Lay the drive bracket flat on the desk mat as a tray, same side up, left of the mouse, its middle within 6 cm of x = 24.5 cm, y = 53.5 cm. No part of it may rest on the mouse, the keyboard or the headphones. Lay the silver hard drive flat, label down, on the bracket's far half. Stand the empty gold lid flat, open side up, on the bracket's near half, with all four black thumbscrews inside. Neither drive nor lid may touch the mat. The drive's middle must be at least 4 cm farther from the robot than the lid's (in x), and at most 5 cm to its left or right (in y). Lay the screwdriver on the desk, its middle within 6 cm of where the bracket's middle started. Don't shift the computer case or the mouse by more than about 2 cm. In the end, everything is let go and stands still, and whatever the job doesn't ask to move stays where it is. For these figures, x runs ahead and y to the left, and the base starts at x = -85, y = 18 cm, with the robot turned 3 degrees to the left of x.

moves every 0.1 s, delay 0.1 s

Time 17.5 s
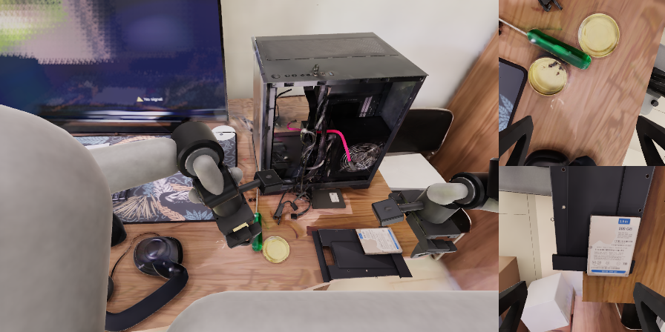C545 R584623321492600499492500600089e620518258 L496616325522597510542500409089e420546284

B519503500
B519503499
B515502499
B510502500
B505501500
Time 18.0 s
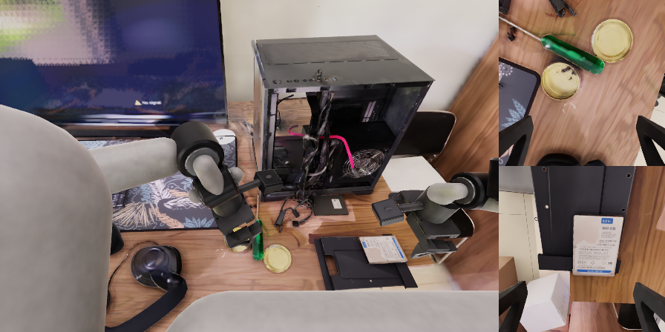C546 R586625318492600499492500600089e622520255 L497618322522597510542500409089e421548281

hold
hold
hold
R499503501 L502501498500505501500
R498505502500500499500 L504502495500510502500
R498509503500500498500 L506502491499515503500e506478507
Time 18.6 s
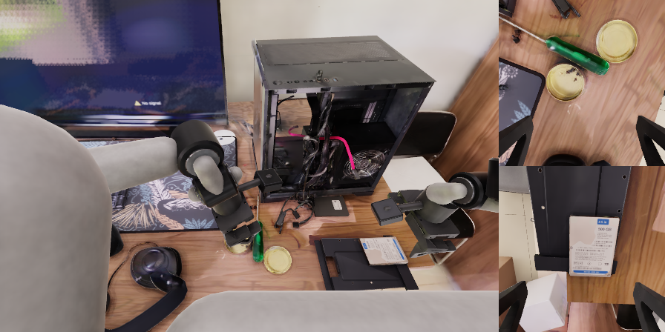C546 R584626318492600499492500600089e621523255 L495620322520597510537502407089e421547282

R497512503500501498500 L509503489499518503500e509473510
R496513502500501498500 L509501495501519504500
R496513502 L509501497502519504500
R496513503499501498500 L510503492500520503500
R497513504 L509503492500520503500
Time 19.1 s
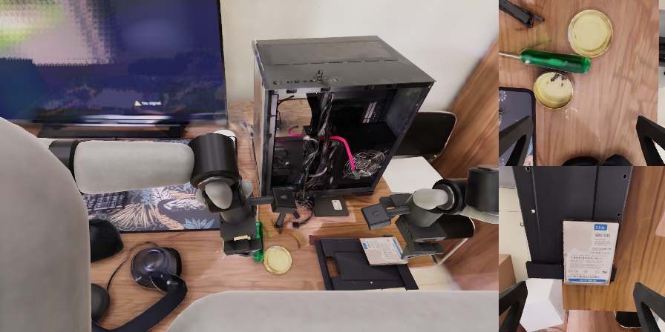C546 R583633320497600499492500600089e622532257 L500623316517599502504501400089e425538285

R496513503500501499500 L509503493501520504500
R498512503500501498500e497512504 L509503493501518503500
R499508502e496505504 L507501495500512502500
R498500508 L504501497500509502500e510487506
R499496516504500498500 L504502496500510502500e510487506
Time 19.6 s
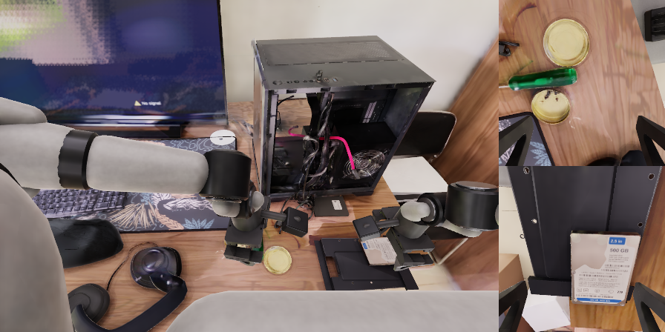C546 R582639318498600497494503600089e622540258 L503625313512599499480502402089e429532288

R499505505 L505501495500511502500
R499507501 L505501496500510502500
R499507500500501499500 L504502495500509502500
R500507501e497502505 L504503494500510502500
R499505500e497498505 L502501496500507502500
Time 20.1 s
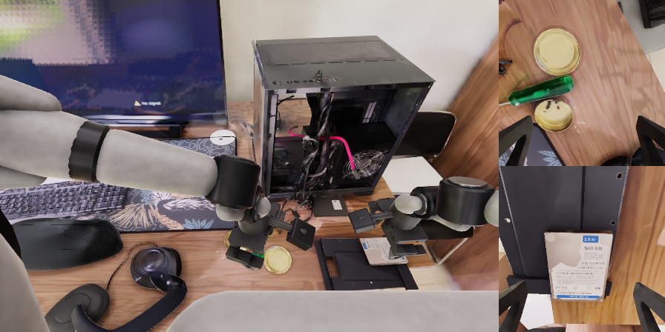C546 R581642321500600498494502600089e621543259 L505626311509600497462501407089e433529291

R501499504 L500500498500503501500
R500493510503500499500
R499497504
R499499502
hold
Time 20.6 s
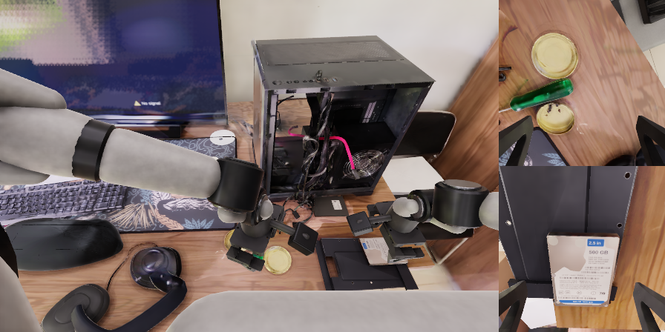C546 R581642322501600499494501600089e621543260 L506626311508600497460501408089e434528291

hold
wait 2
R501508500
R502516501
R501515499
R499513499
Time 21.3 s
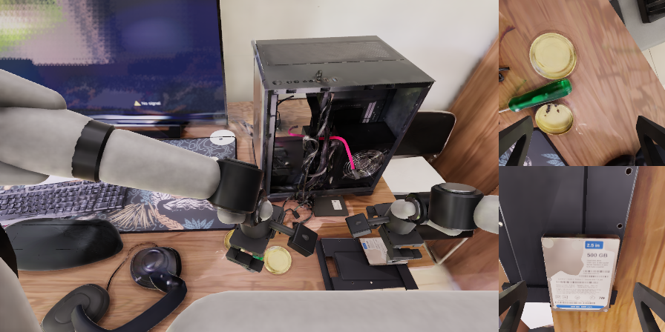C546 R582646322502600498495502600089e620546261 L505626310508600497460501408089e434528291

R499511501
R500511501
R500510499
R499508500e498500503
R499505500e498498504
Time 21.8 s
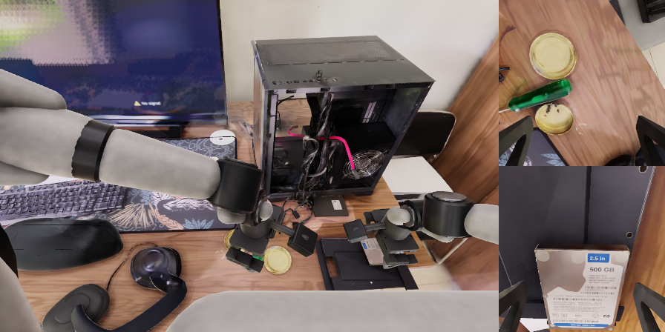C546 R582651322502600499495501600089e620550261 L505626310508600497460501408089e434528291

R499504501
R498503505
R499505502
R500503501
hold
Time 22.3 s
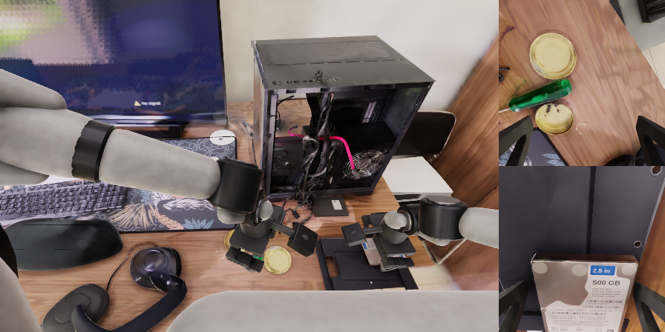C546 R582653322502600498495502600089e619551262 L505626310508600497460501408089e434528291

R500500501501499501469
R500500501501499501469
R501501499500500500483
R500501499500500500490
R501501499499500500490
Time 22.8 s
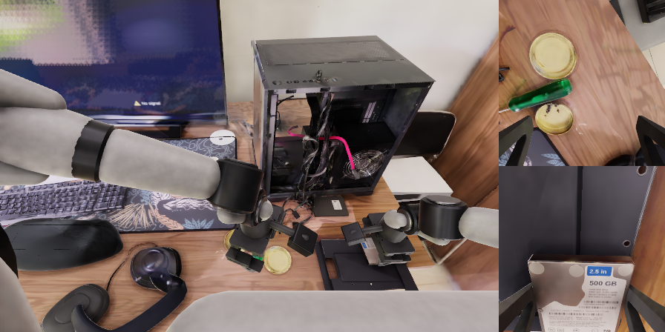C546 R581653322501600500494500600069e619550262 L505626310508600497460501408089e434528291

R502500499499500500490
R502501498
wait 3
R501489499
R501478499
R503466498500499503490 L510501501500500500460
R508460500501498505490 L519503502500500500460
R514463502501499503490 L521503501499500500460
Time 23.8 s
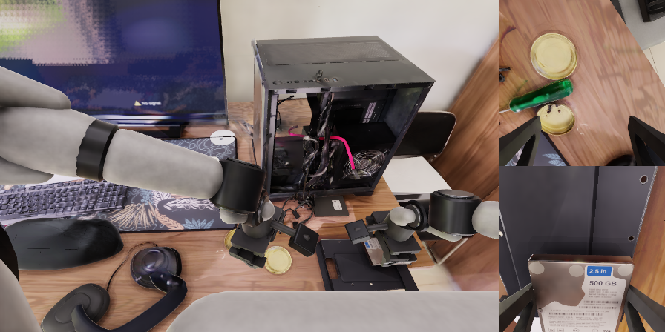C546 R581645320495600497492503600069e620542260 L507628310507600497459500409055e437530294

R517467501501498505490 L529503502499500499463
R515468498500497509490 L534504504500499500479
R521467498501498509490 L540505501499500499493
R518479502502499504490 L527503499
R516478500501498505490 L522504500500504500500
